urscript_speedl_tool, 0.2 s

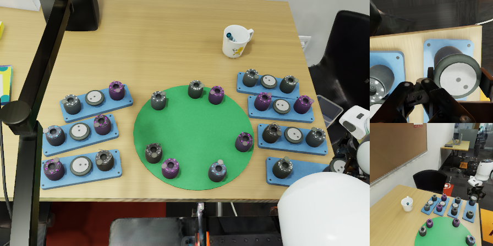R 506 798 377, 0 100 0, -10 0 -100, 60. Camera 877, 7 84 54, 100 -9 0

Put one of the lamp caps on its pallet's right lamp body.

speedl(in_tool([-0.002, -0.002, 0.001, 0.00, 0.00, 0.00]), a=5)
rq_move(194)
